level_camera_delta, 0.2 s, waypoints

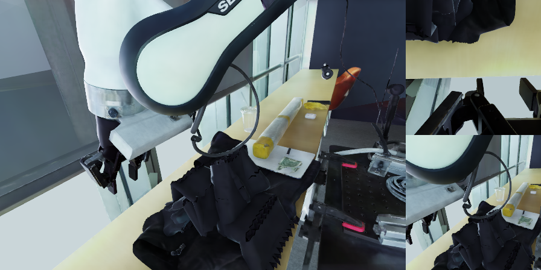R -188 244 336, -24 96 12, -54 -3 -84, 49. Camera 444, -4 41 91, 100 9 0

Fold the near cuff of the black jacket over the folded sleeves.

R490506500504503499499
